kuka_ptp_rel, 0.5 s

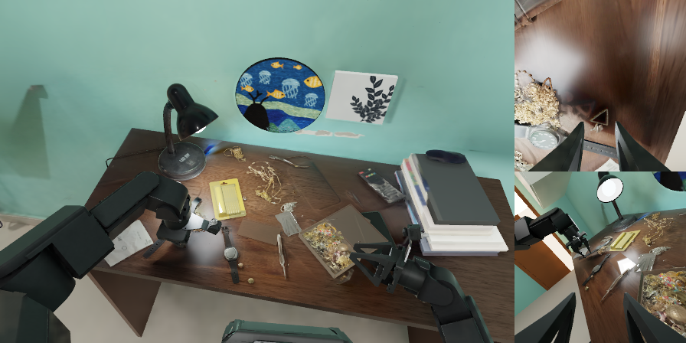R joints -7 31 9 -80 -80 52 44, 405 -187 132, 40 91 -9, 76 -38 -53, 46. L joints 50 -32 -59 66 38 -68 -70, 459 224 31, 0 0 -100, -99 11 0, 30. Camera 35 25 811, 65 2 -76, 7 -100 3

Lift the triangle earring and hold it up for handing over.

R: PTP_REL {A1 0.01, A2 -0.04, A3 0.01, A4 -0.02, A5 0.07, A6 -0.04, A7 -0.03}
R: GRIP(45.4)
L: PTP_REL {A1 -0.26, A2 0.58, A3 -0.22, A4 -2.00, A5 -3.69, A6 -0.88, A7 3.51}
L: GRIP(29.7)
